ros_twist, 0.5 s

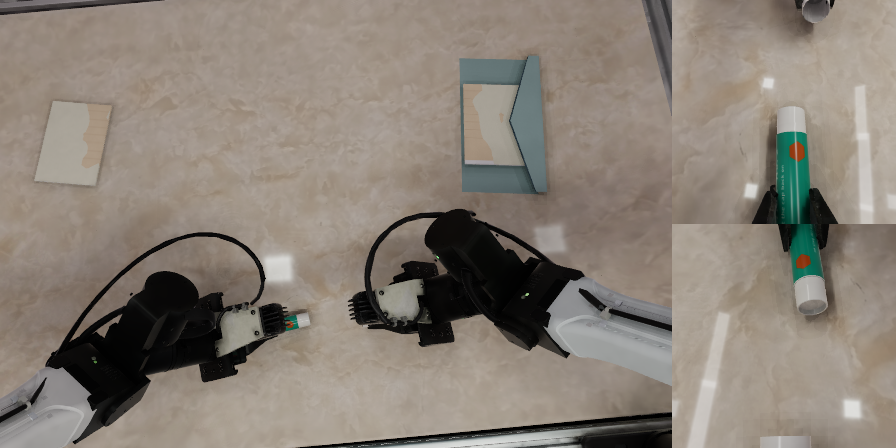R 208 -50 36, -10 77 -63, 99 9 -5, 18. L 207 99 19, 11 -72 -69, -99 -14 -2, 18. Camera 156 -6 752, 25 0 -97, -9 -100 -2

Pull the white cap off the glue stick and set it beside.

right_twist: {linear: {x: -0.001, y: 0.000, z: -0.010}, angular: {x: 0.00, y: 0.01, z: 0.00}}
right_gripper: {position: 0.004}
left_twist: {linear: {x: 0.000, y: 0.000, z: -0.009}, angular: {x: -0.01, y: 0.01, z: 0.00}}
left_gripper: {position: 0.003}
